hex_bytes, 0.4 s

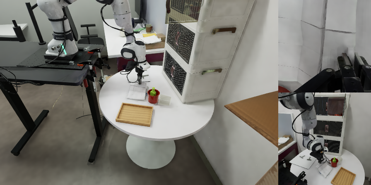R 16 765 1100, 2 100 0, 14 0 99, 9. Camera 830, 1 62 79, 100 -1 0

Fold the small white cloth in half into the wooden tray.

8575A656E7F37F37DDFEF
